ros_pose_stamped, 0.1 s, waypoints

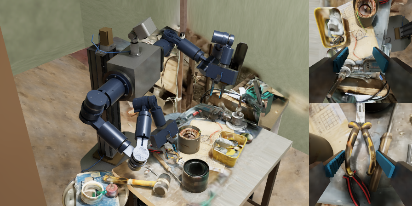R 396 -212 51, 36 -3 -93, -28 -96 -7, 61. L 497 138 240, -6 -34 -94, -99 17 0, 51. Base. Head 5 58. Camera 946 -1456 1295, -38 73 -56, 89 46 0
right_pose: {position: {x: 0.3961, y: -0.2123, z: 0.0514}, orientation: {x: -0.973, y: 0.143, z: -0.183, w: 0.010}}
right_gripper: {position: 0.0607}
left_pose: {position: {x: 0.4965, y: 0.1385, z: 0.2398}, orientation: {x: 0.635, y: -0.752, z: 0.114, w: 0.135}}
left_gripper: {position: 0.0507}
base: {forward: 0.0000, left: 0.0000, turn_left: 0.000}
head: {pan: 0.086, tilt: 1.012}

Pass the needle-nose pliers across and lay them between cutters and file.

right_pose: {position: {x: 0.3979, y: -0.2116, z: 0.0381}, orientation: {x: -0.975, y: 0.133, z: -0.176, w: 0.006}}
right_gripper: {position: 0.0191}
left_pose: {position: {x: 0.4965, y: 0.1382, z: 0.2398}, orientation: {x: 0.633, y: -0.754, z: 0.114, w: 0.135}}
head: {pan: 0.083, tilt: 1.006}
